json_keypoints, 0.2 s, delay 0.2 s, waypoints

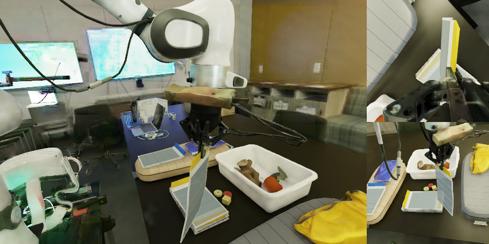R 493 -69 327, -11 4 -99, -66 75 10, 4. Camera 299 -452 546, 34 89 -29, 92 -38 -7
{"arm": {"points": [506.6, -74.6, 446.3, 501.1, -78.3, 325.9, 485.7, -60.7, 328.4]}}

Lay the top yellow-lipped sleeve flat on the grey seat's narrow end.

{"arm": {"points": [481.4, -134.8, 465.5, 472.2, -134.9, 345.4, 454.5, -125.8, 348.4]}}
